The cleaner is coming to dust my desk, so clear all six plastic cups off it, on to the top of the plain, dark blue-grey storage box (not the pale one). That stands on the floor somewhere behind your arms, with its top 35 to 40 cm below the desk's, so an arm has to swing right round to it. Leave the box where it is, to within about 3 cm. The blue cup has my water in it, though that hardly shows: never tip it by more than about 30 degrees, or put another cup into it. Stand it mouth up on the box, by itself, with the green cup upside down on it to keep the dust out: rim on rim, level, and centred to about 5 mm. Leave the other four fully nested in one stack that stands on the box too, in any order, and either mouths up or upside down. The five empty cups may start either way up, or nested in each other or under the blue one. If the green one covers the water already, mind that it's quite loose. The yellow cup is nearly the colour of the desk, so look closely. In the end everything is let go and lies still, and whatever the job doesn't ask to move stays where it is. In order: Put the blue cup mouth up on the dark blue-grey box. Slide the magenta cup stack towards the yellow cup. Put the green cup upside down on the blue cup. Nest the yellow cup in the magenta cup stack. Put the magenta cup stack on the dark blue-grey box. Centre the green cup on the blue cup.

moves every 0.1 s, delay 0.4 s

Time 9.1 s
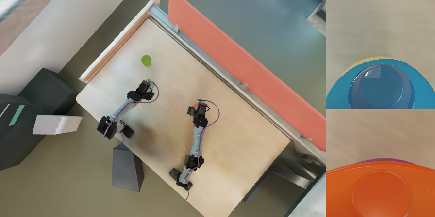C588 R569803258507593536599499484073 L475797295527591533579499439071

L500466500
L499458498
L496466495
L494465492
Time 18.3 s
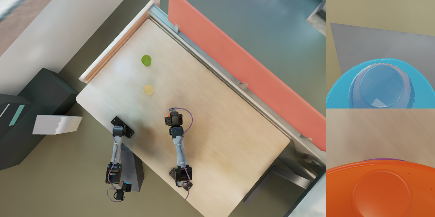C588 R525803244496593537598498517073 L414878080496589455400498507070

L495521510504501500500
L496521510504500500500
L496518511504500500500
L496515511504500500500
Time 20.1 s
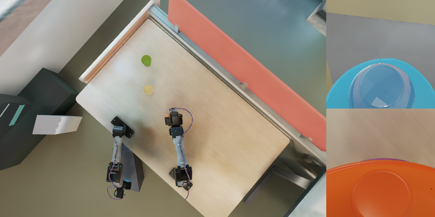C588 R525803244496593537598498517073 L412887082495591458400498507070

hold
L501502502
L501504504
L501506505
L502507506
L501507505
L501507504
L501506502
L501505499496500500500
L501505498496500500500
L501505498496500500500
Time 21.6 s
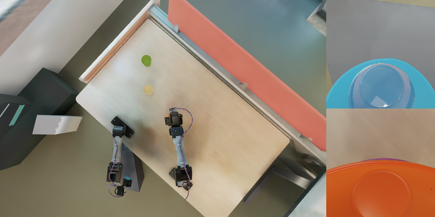C588 R525803244496593537598498517073 L412890087495592462400498507070

L501508501496500500500
L501507501496500500500
L501507501496500500500
L501507500496500500500
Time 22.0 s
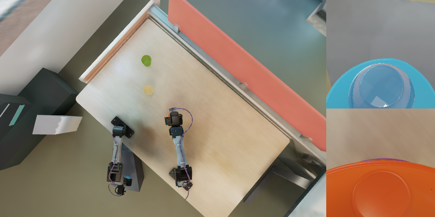C588 R525803244496593537598498517073 L412892088495592462400498507070

L501508500496500500500
L501508501496500500500
L501508502496500500500
L501508502497500500500
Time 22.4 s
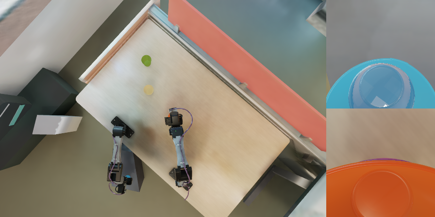C588 R525803244496593537598498517073 L412894090495592462400498507070

L501508501496500500500
L501508500496500500500
L500507501496500500500
L500507501496500500500
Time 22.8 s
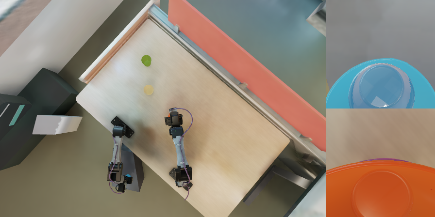C588 R525803244496593537598498517073 L412896092495592462400498507070

L501507501496500500500
L501508501496500500500
L501508501497500500500
L501508502497500500500
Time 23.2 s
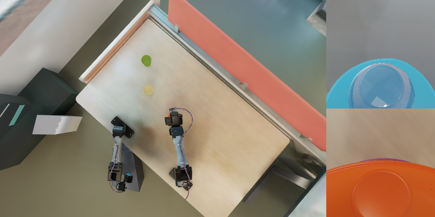C588 R525803244496593537598498517073 L412898093495592462400498507070

L501507502497500500500
L501507501496500500500
L501507501496500500500
L501508502496500500500
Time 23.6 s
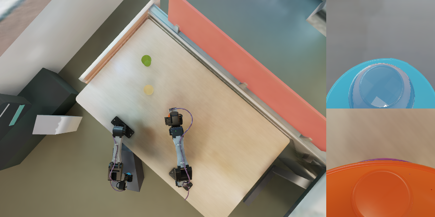C588 R525803244496593537598498517073 L412900095495592462400498507070

L501508502496500500500
L501507502496500500500
L501507501496500500500
L501507501496500500500
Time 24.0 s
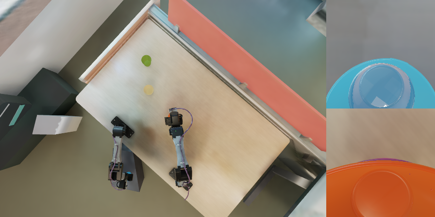C588 R525803244496593537598498517073 L413902096495592462400498507070

L501506501496500500500
L500507502497500500500
L500507503
L500500500500500500500
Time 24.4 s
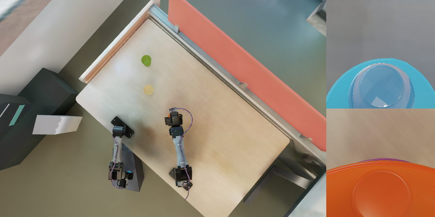C588 R525803244496593537598498517073 L413904098495592461400498507070

hold
hold
hold
R500500500500500500521 L500500500500500500523
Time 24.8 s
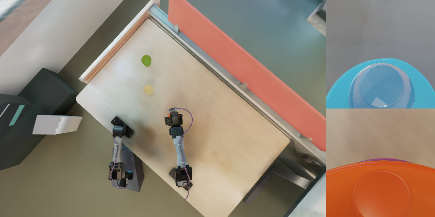C588 R525803244496593537598498517073 L413905098495592460400498507070

R500500500500500500521 L500500500500500500523
R499498503501500501512 L500500500500500500513
R498491514507500501500
R497489518508500501500
R498489517508500501500
R498478517508500501500 L500481500
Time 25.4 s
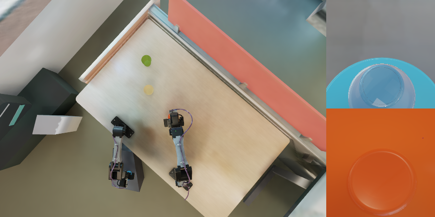C588 R526806239497595530598498517092 L413905098495592460400498507092

R498467515507500501500 L500461500
R498449512506500501500 L501440511
R499439505 L501418507495500500500
R500454497 L499428492492500501500
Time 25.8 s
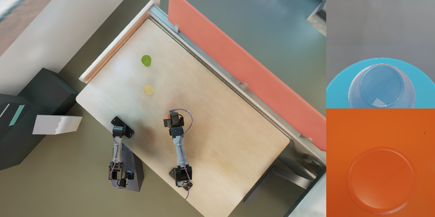C588 R526805240497595531598498517092 L413905098495592460400498507092

R504459490 L499434492489500501500
R507465484494501500500 L500441504490500501500
R514468483495503500500 L501446523494500500500
R519474485497504500500 L501445516493500500500
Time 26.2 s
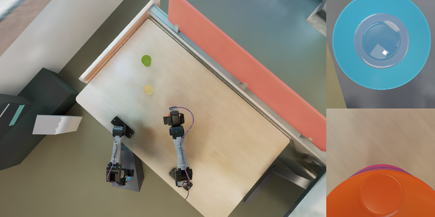C588 R525791246495592540599498517092 L413894110496595469400498507092

R524489481495505500500 L500445503490500501500
R530489480496507500500 L500445502489500501500
R531486480499507500500 L500447506490500501500
R531484479500507500500 L500450510492500500500
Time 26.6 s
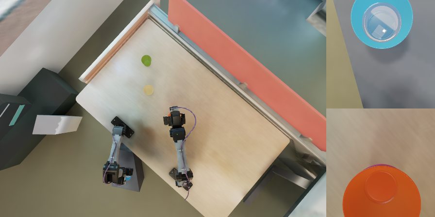C588 R526780246495591540599498517092 L414880118496595468400498507092

R531484478501507500500 L500450511492500500500
R530484479501507500500 L501450512492500500500
R530487479501507500500 L501452514493500500500
R529487480502507500500 L501453515494500500500
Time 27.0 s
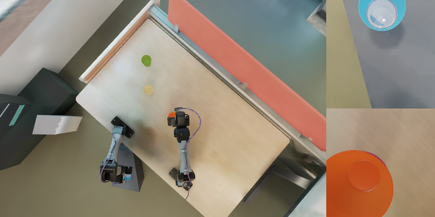C588 R533780242498593536599498511092 L414867125496594466400498507092

R529487480502508500500 L501454518495500500500
R528486481503508500500 L501457523
R528485482504508500500 L502459527
R528485481504508500500 L502461530
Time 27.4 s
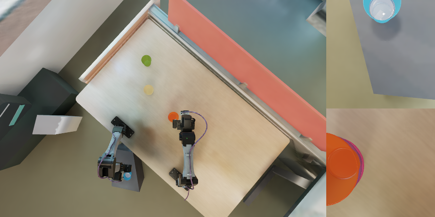C588 R542778237501593536600498504092 L415855132496593463400498507092

R527485482504508500500 L502463532
R527485482504508500500 L504463533
R526486481504508500500 L505464534502499500500
R525487480504508500500 L506466535
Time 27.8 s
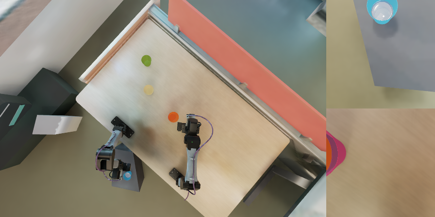C588 R550776231503594535600498496092 L415842138495591459400498507092

R525487479504508499500 L510467536503496500500
R524487479504508499500 L515469537503494500500
R523487479504508499500 L519472537504492500500
R523487478504508499500 L523474535504490500500
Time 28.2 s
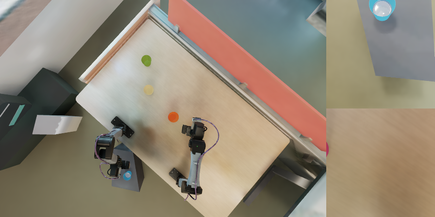C588 R558774225506593535599498488092 L416829146495590457400498507092

R523487477504508499500 L527477535505488500500
R523488477504508499500 L528479534505487500500
R522488476504508499500 L531481531505486500500
R521489475504508499500 L534481527504484500500
